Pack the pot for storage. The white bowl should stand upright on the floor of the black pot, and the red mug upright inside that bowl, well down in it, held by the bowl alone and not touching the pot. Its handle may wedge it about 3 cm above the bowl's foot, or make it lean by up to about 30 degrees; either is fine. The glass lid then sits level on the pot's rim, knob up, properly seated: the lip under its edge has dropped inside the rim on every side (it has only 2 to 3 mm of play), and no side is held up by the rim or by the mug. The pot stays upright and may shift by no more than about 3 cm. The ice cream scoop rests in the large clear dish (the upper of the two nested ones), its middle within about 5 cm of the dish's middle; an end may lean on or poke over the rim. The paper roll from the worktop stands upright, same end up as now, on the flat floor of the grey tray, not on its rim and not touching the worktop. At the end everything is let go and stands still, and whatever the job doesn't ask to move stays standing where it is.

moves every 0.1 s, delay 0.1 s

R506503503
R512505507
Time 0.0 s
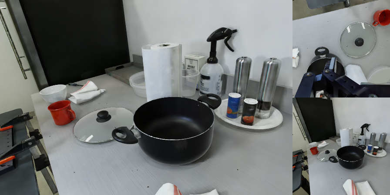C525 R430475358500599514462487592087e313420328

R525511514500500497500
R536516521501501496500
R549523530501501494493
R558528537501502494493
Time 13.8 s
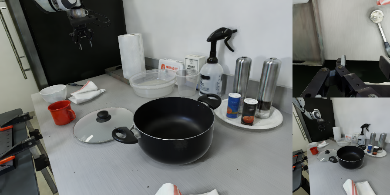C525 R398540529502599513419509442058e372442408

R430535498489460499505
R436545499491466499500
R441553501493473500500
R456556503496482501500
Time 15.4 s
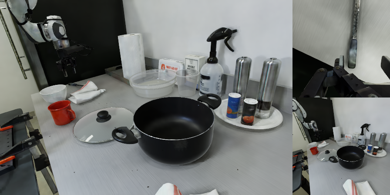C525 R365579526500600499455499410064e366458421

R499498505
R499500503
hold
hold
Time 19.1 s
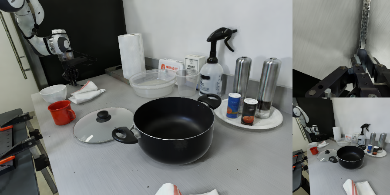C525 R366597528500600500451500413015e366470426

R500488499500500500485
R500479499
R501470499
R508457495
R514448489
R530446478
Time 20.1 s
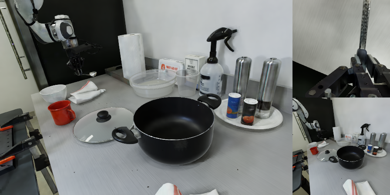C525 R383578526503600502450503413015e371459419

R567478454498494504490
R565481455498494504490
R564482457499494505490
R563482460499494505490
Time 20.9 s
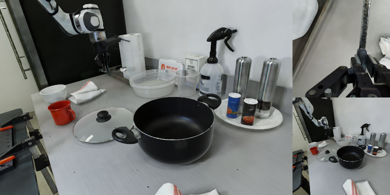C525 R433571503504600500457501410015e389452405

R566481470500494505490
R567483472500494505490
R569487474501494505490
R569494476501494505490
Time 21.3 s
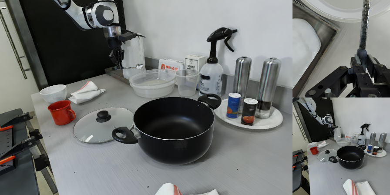C525 R456566492504600498461500408015e396454400

R569499478502494505490
R563508482502495505490
R556515486502496505490
R541525493502497505490
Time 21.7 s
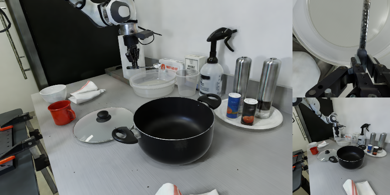C525 R478566482504600498464499407015e403461397

R528533499503497504490
R513540505503498504490
R504543507503498504490
R501539508503498503490
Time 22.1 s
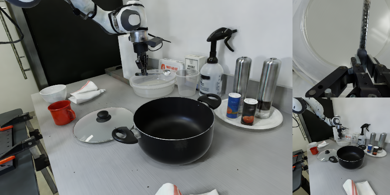C525 R487576478502600497465498406015e407473398

R502534509503498502490
R503526508503498502490
R503521508503498501490
R503515507503498501490
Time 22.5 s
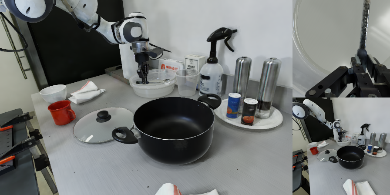C525 R487587479501600497465497406015e408481399

R503511506503498501490
R503506506503499501490
R503501505503499501490
R501501504503499501490
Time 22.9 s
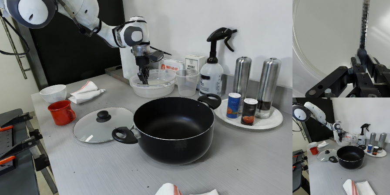C525 R487591479501600498465498406015e408485400

R500501504503498502490
R500501504502498502490
R500501503502498502490
R499501503
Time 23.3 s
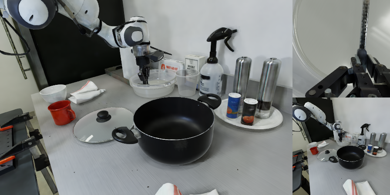C525 R488591480501600498466499406015e408485400

R498501502
R498501501
R498501501
R498501500
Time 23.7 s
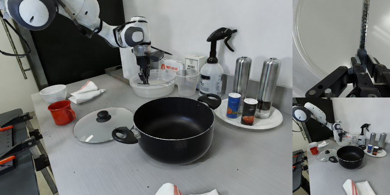C525 R488591480500600500467500406015e408486400

R498501499
R498501499
R498501499
R498501499
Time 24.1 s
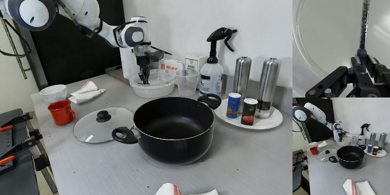C525 R488591481500600500467500406015e408486400

R498501499
R499501498
hold
R499500499500501500521
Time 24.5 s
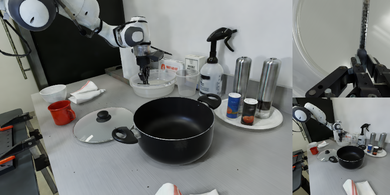C525 R488591481500600500467500406015e408486400

R499500499500501500521
R499500499500501500521
R501499499500501500512
R501491499
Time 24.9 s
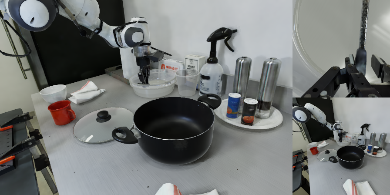C525 R487592480499600500467499406035e408487400

R501484499
R501475499
R500466499
R493452498
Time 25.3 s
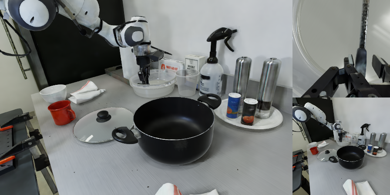C525 R488590481500600500467500406037e408485400

R485442497
R467439494500503500500
R451439492499505500500
R431449489500514499500
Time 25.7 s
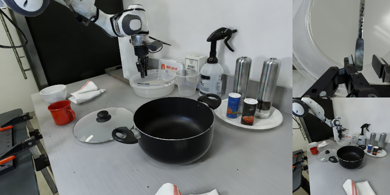C525 R486576482500600501466501406037e406474399

R416459486501521498500
R405473483501527496500
R395486477500529496500
R390496472500531496500
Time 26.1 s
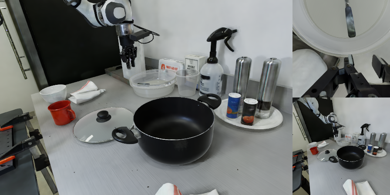C525 R467564485503600503446504416037e399453396

R392499471500532496500
R399494474501534494500
R404489478502535493500
R407486482503536492500
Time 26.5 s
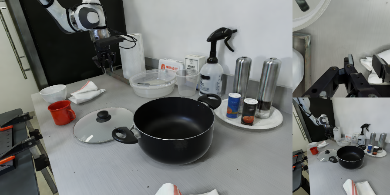C525 R436567481505600500421504439037e385438395

R408485484504536491500
R410486486504535491500
R411487487504534491500
R412488488504532491500
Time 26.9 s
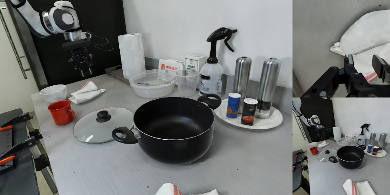C525 R407567479510599497404509474037e370429394

R414488490504531491500
R415489491504530492500
R416490491504529492500
R424492491503527492500
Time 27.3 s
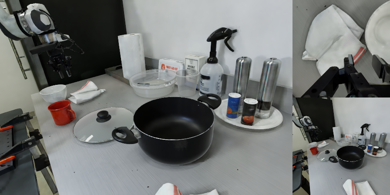C525 R379566477514599494401514509037e358424393

R432493491503525492500
R445495493502516494500
R455497495502508495500
R470499496501502496500
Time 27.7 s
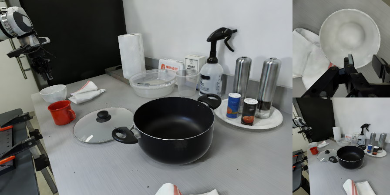C525 R357567475516598492408518533037e349423394

R480501497501499497500
R490501498501498497500
R496500500501498497500
R498498501501497497500
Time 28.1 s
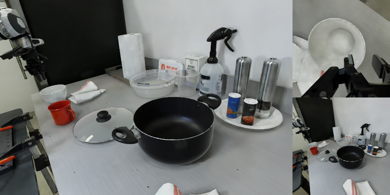C525 R351568474517598491409519536037e347423394

R498497502501497498500
R497497502502497498500
R497497502502497498500
R497497502502497498500
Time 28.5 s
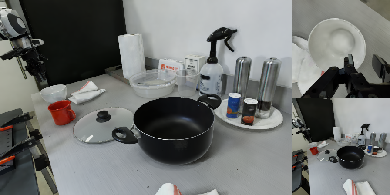C525 R351568474518598491409520536037e347423394

R498497502
R499497501
R500498500
R501498500
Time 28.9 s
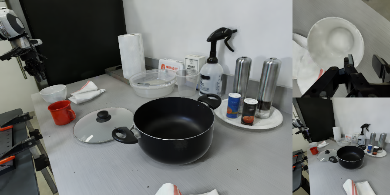C525 R350568474520598492408521534037e347423394

R501498499
R501498499
hold
hold
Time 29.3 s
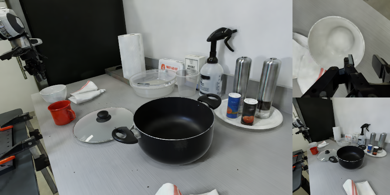C525 R350568474520598493408521534037e347423394

hold
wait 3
R500509499
R501517498
R501529497
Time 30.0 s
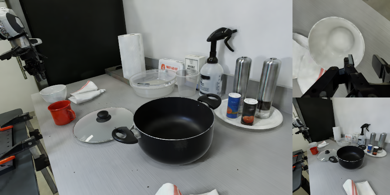C525 R350568474520598493408521534037e347423394

R501539499
R502540501
R502537503
R502530504
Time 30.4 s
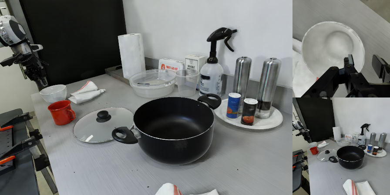C525 R350576472519598494408520533037e348426397

R502524507
R502516508
R502511509
R502507509
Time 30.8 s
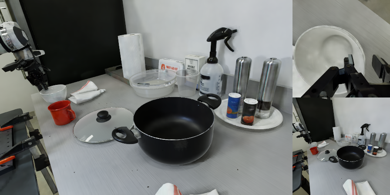C525 R350581471518598493408519534037e348429401

R502506508
R502506508
R502506507
R501506506
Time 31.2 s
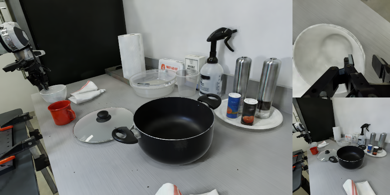C525 R350582472518598494408520534037e348429402

R501505504
R501503502
hold
hold
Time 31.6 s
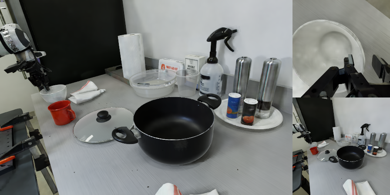C525 R350583474519598493408520534037e347431404

R501498499
R500498498
R500498498
R500498498
R500498498
R500498498
R500498498
R500498498
R500498498499500500463
R500498499499500500463
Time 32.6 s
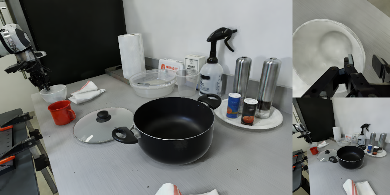C525 R351584474520598493408521534035e347431404

R499498499500500500467
R499498500500500500477
R499499500500500500486
R499499499500500500495
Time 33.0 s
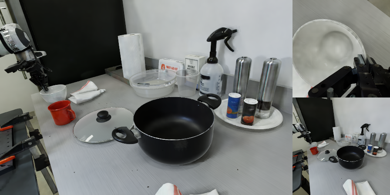C525 R351583473520598493408521534006e347430404

R499493499500500500495
R499487500500500500495
R500475499
R502464498
R512450493
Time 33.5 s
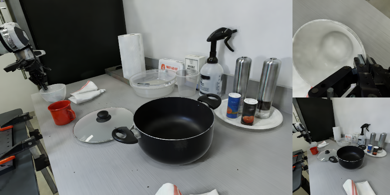C525 R350581474521598493408522534006e347429402

R520441486
R537441475500503502495
R549445466500505503495
R561457457500507503495
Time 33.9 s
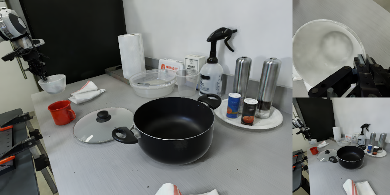C525 R357566471522597492409523536006e348422391

R568467452500509503495
R571478450501511502495
R571485451501511502495
R570488453502512502495
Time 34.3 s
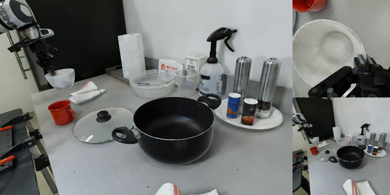C525 R378558458521597489414523545006e352416378

R571489456502512502495
R572490458503512502495
R573490460504512502495
R573490461504512501495
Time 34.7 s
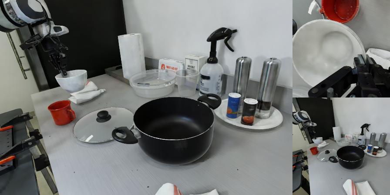C525 R401556443518597484421524556006e356414371

R574490462504513501495
R574490462504513500495
R576490464504513500495
R578490466504514500495
